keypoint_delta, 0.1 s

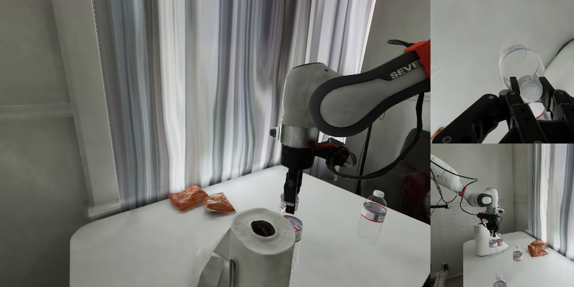R 206 316 474, 3 100 -4, -47 -2 -88, 28. Camera 547, 1 30 95, 100 -2 0

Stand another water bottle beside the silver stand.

R514508467481500484506502534
